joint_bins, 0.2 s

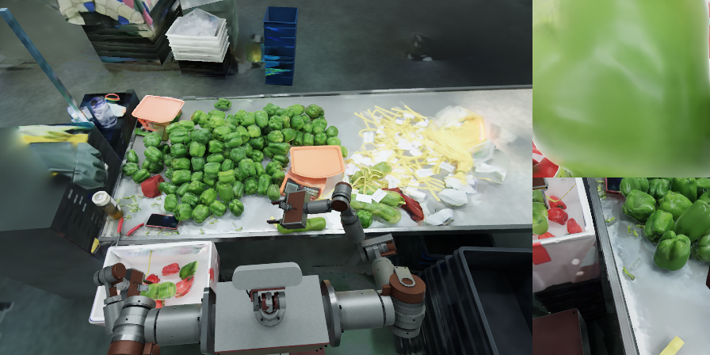R joints 143 -79 -109 -105 71 93 -16, 425 -41 295, 23 82 -52, 96 -27 0, 84. L joints -74 -71 65 -113 -42 109 99, 236 596 -91, 0 -29 -96, -100 0 0, 83. Camera -134 -2 1368, 57 -2 -82, -7 -100 -3

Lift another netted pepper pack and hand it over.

128 128 128 128 128 128 128 255 127 129 127 123 126 134 124 247
